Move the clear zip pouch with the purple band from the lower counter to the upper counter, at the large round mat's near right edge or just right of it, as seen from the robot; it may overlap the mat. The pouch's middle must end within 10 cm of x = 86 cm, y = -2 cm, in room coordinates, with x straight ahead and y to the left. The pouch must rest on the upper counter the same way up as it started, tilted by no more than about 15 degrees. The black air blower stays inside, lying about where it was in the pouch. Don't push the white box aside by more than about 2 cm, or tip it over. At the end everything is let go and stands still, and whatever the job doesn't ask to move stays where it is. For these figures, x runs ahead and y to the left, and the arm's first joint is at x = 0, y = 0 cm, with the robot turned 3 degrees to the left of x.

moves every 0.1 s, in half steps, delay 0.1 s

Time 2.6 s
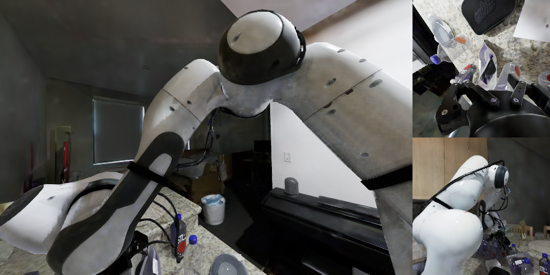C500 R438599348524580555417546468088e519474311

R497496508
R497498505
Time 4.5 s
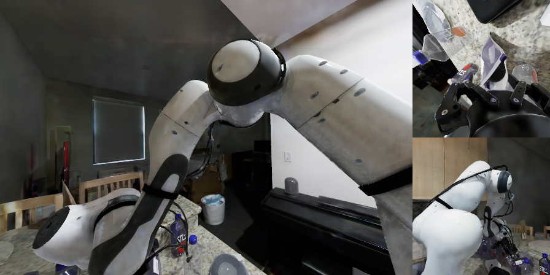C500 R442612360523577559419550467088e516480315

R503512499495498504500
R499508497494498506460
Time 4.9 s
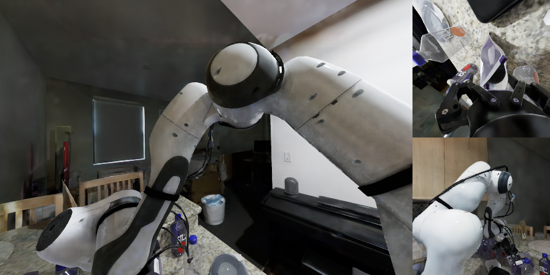C500 R443612360523577559419549467081e515480315

R503504499495500504460
R504504500495500504460
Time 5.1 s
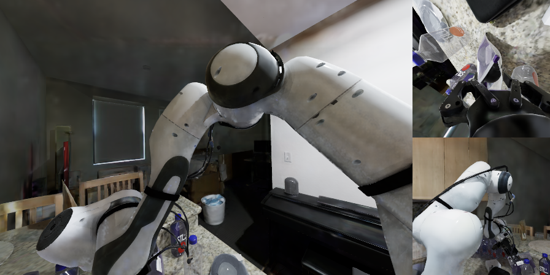C500 R442612360523577559419549467068e515480316

R504504498496500502460
R505504496496498502460
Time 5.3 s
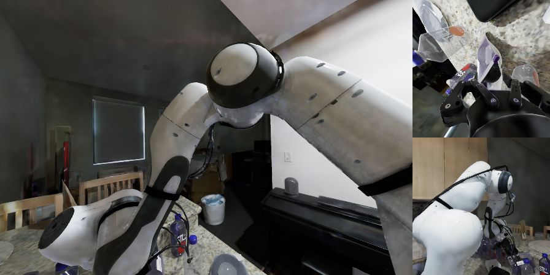C500 R442612361522578559419548467068e516480316

R504506493
R504506493
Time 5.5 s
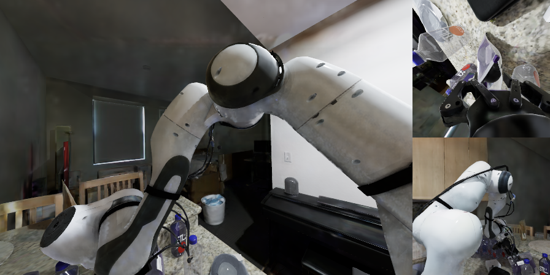C500 R442612361522578559419548467068e516480316

R504504493
R504506493
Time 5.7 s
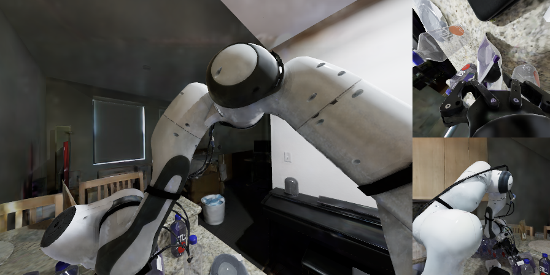C500 R442612361522578559419548467068e516480316

R507496493
R510486492
R516462493
R522436495
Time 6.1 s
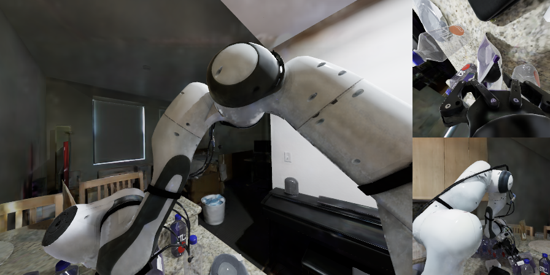C500 R442612361521578558418547466068e517479316

R527400498
R533370499
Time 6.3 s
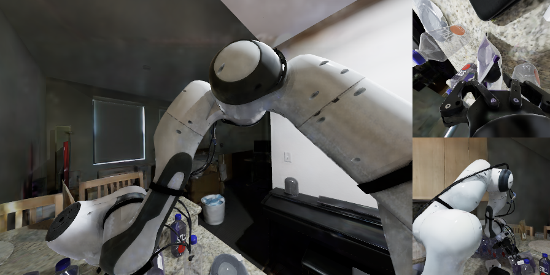C500 R443609362520579558418546467068e519477316

R537354502
R538348503
